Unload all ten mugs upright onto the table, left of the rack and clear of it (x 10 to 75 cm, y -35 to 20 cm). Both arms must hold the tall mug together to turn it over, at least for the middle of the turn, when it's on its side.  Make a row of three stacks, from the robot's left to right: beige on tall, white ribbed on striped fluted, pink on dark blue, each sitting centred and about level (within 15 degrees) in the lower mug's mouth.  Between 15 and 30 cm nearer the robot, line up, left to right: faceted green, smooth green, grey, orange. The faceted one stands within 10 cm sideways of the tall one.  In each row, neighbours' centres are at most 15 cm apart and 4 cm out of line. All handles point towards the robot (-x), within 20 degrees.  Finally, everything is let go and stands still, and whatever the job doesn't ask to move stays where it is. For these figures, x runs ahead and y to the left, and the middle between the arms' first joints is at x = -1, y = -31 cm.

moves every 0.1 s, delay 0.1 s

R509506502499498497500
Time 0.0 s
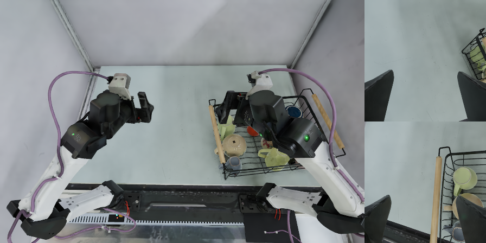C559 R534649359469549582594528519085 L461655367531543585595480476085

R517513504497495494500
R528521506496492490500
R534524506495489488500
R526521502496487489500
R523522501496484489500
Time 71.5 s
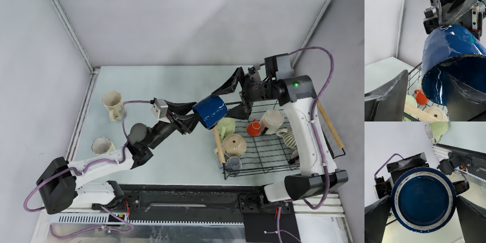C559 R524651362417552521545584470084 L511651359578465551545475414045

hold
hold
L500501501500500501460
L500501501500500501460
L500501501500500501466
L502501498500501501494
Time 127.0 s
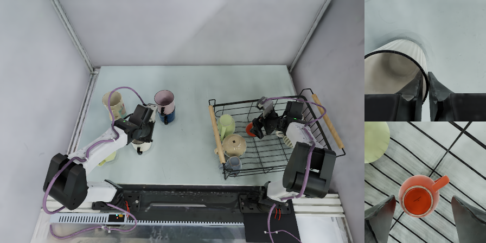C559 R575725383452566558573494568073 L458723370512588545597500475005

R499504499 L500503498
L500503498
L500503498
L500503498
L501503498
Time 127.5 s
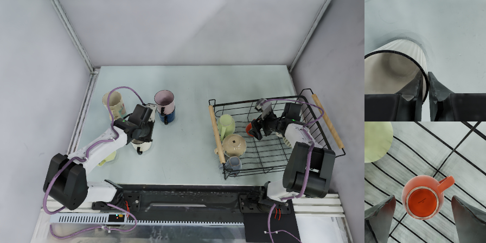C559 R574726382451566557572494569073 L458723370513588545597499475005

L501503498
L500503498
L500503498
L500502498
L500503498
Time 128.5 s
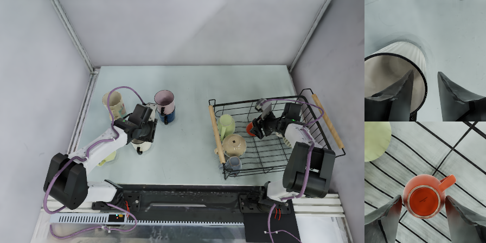C559 R575726382452566557573494568056 L458723370513588546597498475031

R500499500500500500485 L498474497
R500490500 L502459497503502500500
R499481501 L506446498508505499500
R499468501 L510448495514509498500
R499455503502500501490 L513453492517512498500
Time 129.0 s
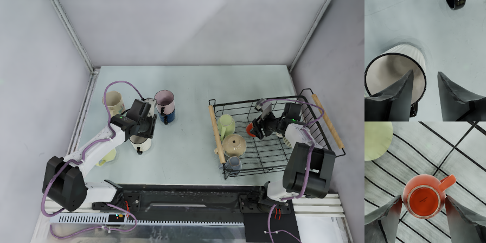C559 R574726381452568556573495568056 L459714372516585550596498473031

R495445502501501502490 L515461492519513499500
R490442498499502504490 L515466495521513499500
R489455495497501505490 L511478498516509500500
R485460491493502508490 L511479499517509500500
R481462488489504510490 L513477500519509499500
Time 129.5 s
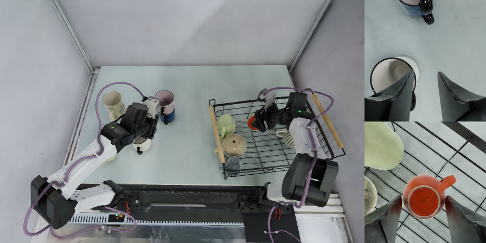C559 R572710382451567556574497567056 L465701370528572563591501459031

R483467491491503509490 L511480500517508499500
R479463491491504510490 L513475499519509498500
R477462490489505511490 L515471500521509497500
R472458488487506512490 L519470498524511497500
R470455488487506513490 L520466497526512496500
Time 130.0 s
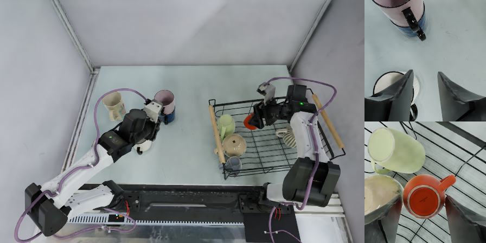C559 R566700378447569548576514563056 L471695369538558572585508448031

R470459487486507514490 L520463498527512495500
R470462485484508514490 L520461497528512495500
R468463485484508515490 L521461496528512495500
R467463485484508515490 L521461494528512495500
R467463486484508515490 L521459493528512494500
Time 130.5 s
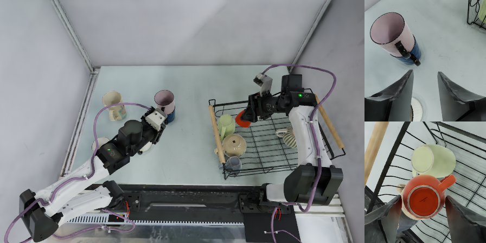C559 R555687374441569541577534553056 L478686366553534577576521438031

R467463486484508515490 L521459491528512494500
R466462486484508516490 L522458488528512493500
R466463486484508516490 L523457486529513493500
R466463485484507516490 L523457483529513493500
R466461485484507516490 L522456481529513493500
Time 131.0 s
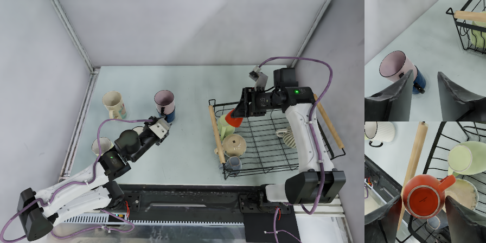C559 R543677369435568534576554538056 L485676362565508575568537437031

R466460485484507517490 L522455478529514493500
R466460485484507517490 L521455477529514493500
R466460485484507517490 L522457476529514493500
R466459485484507517490 L522459474529514493500
R467458485484507517490 L523461472529514493500
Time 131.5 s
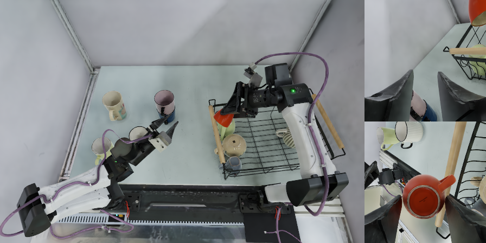C559 R532667364428564528569569519056 L492663355575481563563552442031

R468457485484507517490 L523462471528514494500
R469456485484506517490 L526460475527513493500
R469455485485506517490 L530458479526512493500
R478464490490504513490 L523466484519509494500
R486473495494502510490 L512465486514507493500
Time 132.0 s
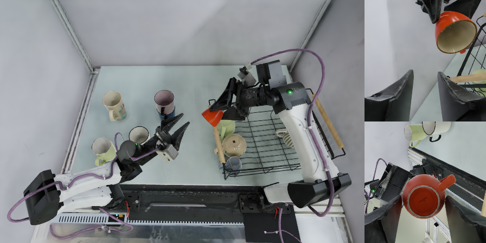C559 R522658359422559524560580500056 L501657350581465547557565449031

R493479501499501507490 L502466486509504493500
R495482502502500506490 L498466487507504492500
R496484502503499505490 L499472490505503493500
R496485502503498505490 L500477491504503495500
R496486502504498504490 L500481493502502496500
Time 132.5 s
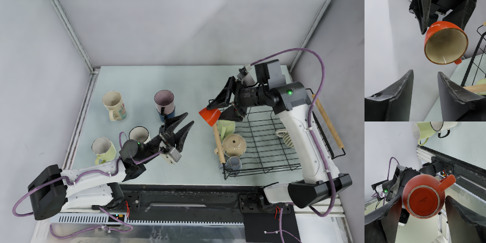C559 R520655358421557522556582491056 L505654348583460540556569453031

R497490502503498503490 L500489495501502498500
R498495502503499502490 L500497498
R499499501 L502504501
R500500501 L502506502
L502506502
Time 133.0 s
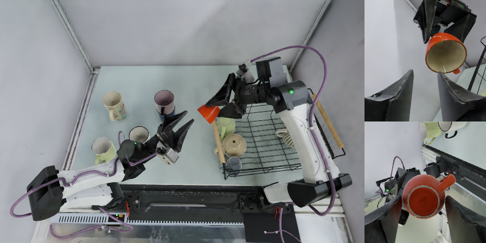C559 R518651358418553522553585495056 L504648346581455536558567454031

R501503500 L502506502
R501503499 L502506502
R501503499 L501505502
R501503499 L501503502
R501503499 L501503501
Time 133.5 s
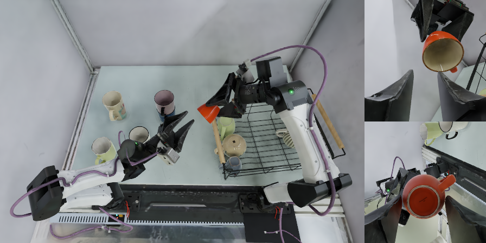C559 R518651358418552523553585496056 L504649346582456537557568454031

R501502499 L501502501
hold
hold
hold
hold
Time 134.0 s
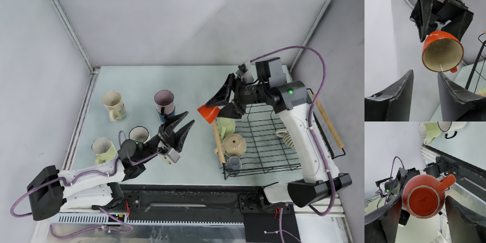C559 R518651358418553522553585495056 L505650346582457537556568453031

hold
hold
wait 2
L506494503501500499500
L513489506501500498500
L516486508
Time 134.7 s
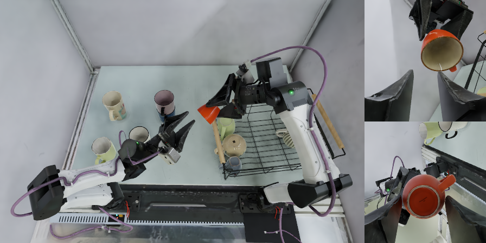C559 R518651358418552523553585496056 L506650347583458537556568453031

L512484507502500497500
L507483505502500496500
L504484503502501496500
L504486503502500496500
L504488502502500497500
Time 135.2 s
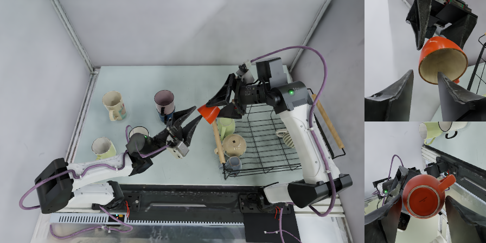C559 R518651358418552523553585496056 L512648350583458537556568452031

L504488502502500497500
L503488503502500497500
L501489502502500497500
L500491500502500497500
L498492499502500497500
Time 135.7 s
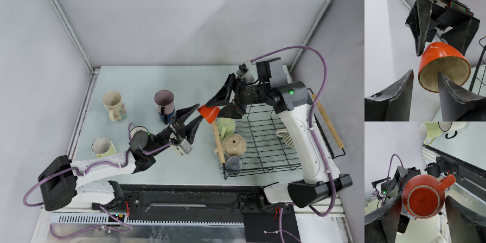C559 R518651358418552523553585496056 L514646351583458536556568452031

L498491499502500497500
L498491499502500497500
L498492499502500497500
L498492499
L498495500
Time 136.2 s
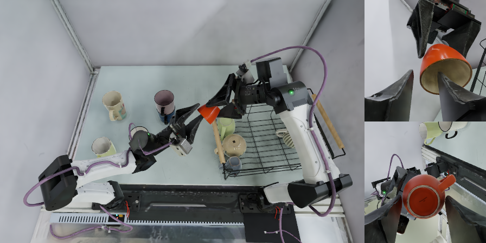C559 R518651358418552523553585496056 L514645350582456536556568453031

L499497500
hold
hold
hold
hold
L500501501499500501468
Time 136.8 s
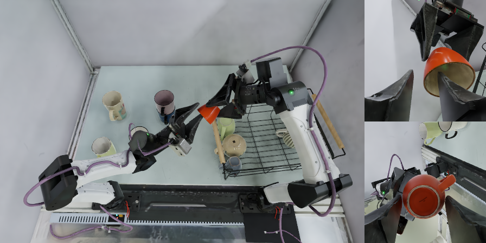C559 R518651358418552523553585496056 L513644350582454535558567453031

L500501501499500501468
L500501501499500501480
L500501501499500500495
L499500501499500500495
L499500501499500500495
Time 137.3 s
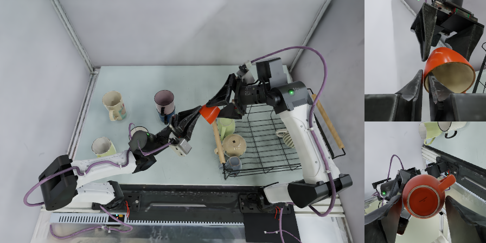C559 R519651358418553523553585494056 L514644350582455535557567453005

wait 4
R500500500500499500529 L500500500
R500500500500500500529
R500500500500500500525
L498496499
R507495505 L497493498504499498500
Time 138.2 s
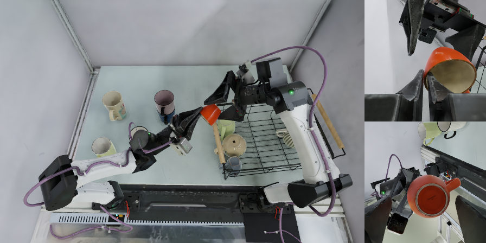C559 R519651358418553523554584495083 L514646351583457536555567450004

R513490510498501500500 L497493498504499498496
R524486516 L490500495502498499496
R533486520499500499500 L483506492499498500496
R527492510 L484506492
R526503505499495496500 L485520498491496504496
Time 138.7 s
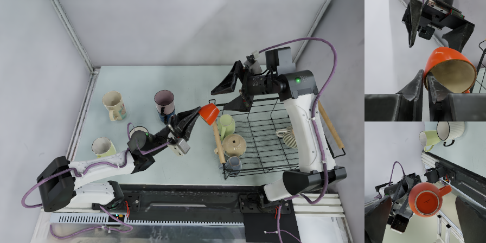C559 R526647366419553526554584496083 L512644349582455535557566451004

R526512502500492494500 L491535507484495509496
R529522505504490491500 L495551514476493513496
R531532507506490488500 L496558517472493515496
R520526499504491491500 L499551514476494513496
R517528496505490489500 L498552514476494513496
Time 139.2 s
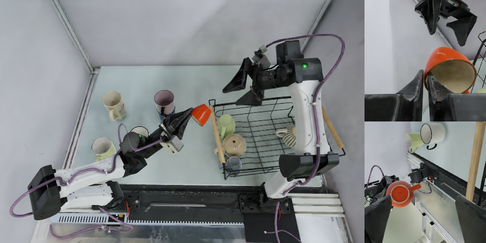C559 R535652371422558524560580503083 L507646351581462544558562447004

R519535498504490487500 L497549514475493513496
R524543500504490484500 L494547514473492513496
R527547502504490482500 L493543513472492512496
R529547502505489481500 L492539511472491511496
R529545501505488481500 L490540511472490511496
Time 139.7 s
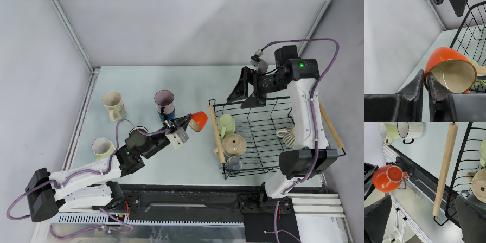C559 R541664372428567520570568522083 L506661356582490557553553433004

R531543500505487481500 L488542511471489511496
R532542499504487480500 L487544510471489512496
R534541499503487480500 L486545510471489512496
R535539498503487480500 L487548509471489513496
R536537497502486481500 L486549507471489513496
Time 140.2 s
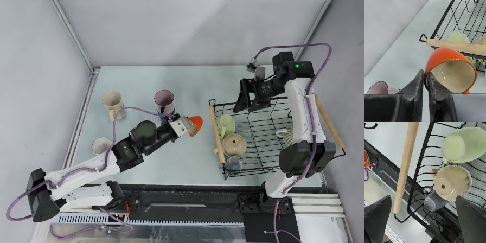C559 R549678373440578516576550540083 L503671360575518564555537425004

R537536497501486481500 L486548504472488513496
R538533497501485481500 L485545502472488513496
R538532496500485481500 L485543501472488513496
R539530496500485481500 L483543501472487513496
R540528495499485481500 L482543500473487513496
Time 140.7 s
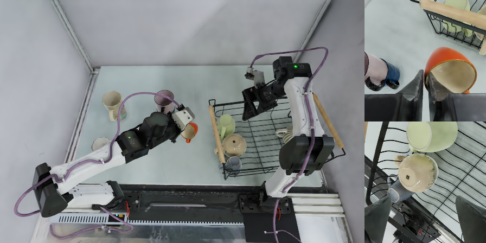C559 R559688373452587512576534555083 L500683362564544562559523423004

R541526495498484481500 L482544497473488513496
R542524496498484481500 L482543495472488513496
R542523495497484482500 L483541493472488512496
R542522494497484482500 L483540491472488512496
R543521494497484482500 L483540488472489512496
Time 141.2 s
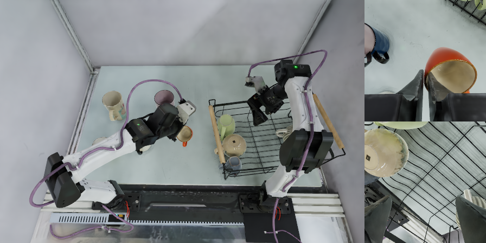C559 R571697373468595507569518571083 L496695364548569555568510428004

R543520495496484482500 L483540487472489512496
R544519495496483481500 L482539486471489513496
R544518496496483481500 L482539485471489513496
R543517495495484482500 L482538484471489513496
R541514495495485483500 L482536483473490512496
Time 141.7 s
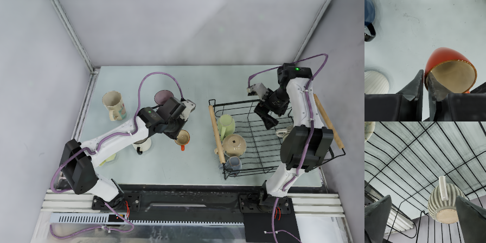C559 R585705374487599504553504585083 L492708365530588536578499437004

R534512495495489486500 L484529482477492510496
R528510493495491488500 L486526483481494508496
R523508493495493490500 L488522484485495507496
R520507492494495491500 L489521485487496506496
R518505491494497493500 L489520487488497506496
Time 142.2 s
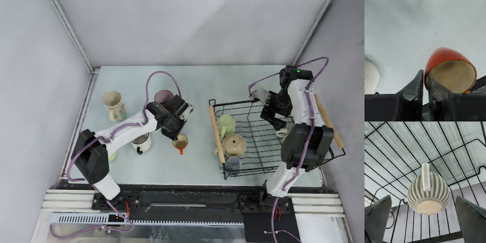C559 R594708375499600503540497592083 L489716363520595522583495445004

R517506490494498493500 L489519487489497506496
R516506489494498494500 L489520487489497506496
R515506489494498494500 L489520486489498506496
R515505490494498494500 L489520486488498506496
R512504489494500495500 L488518487489498506496
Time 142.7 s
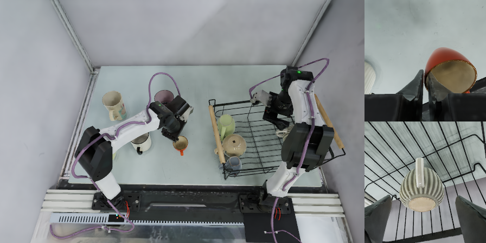C559 R597709375503600504534495594083 L489720363518597518585494448004

R510504489494501496500 L488515487490499505496
R509504488494502497500 L489512486492499505496
R508504487494502497500 L490510486492499505496
R508504487494502497500 L490510486492499505496
R507504487494503497500 L490510486492500505496
